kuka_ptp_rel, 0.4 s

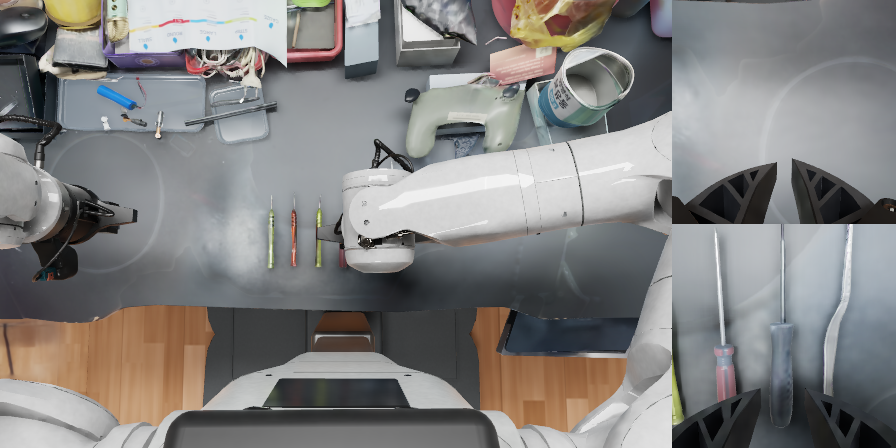R joints -24 -58 -22 -119 147 -7 -73, 192 -42 56, -1 0 -100, 0 -100 0, 26. L joints 131 70 -68 -132 30 -2 2, 218 330 138, 0 0 -100, 0 100 0, 19. Camera 142 -6 854, 10 2 -99, 0 -100 -2

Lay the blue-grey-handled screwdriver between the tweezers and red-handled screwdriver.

R: PTP_REL {A1 7.09, A2 -1.78, A3 5.35, A4 -4.95, A5 9.58, A6 -2.25, A7 -5.85}
R: GRIP(26.6)
L: GRIP(19.7)
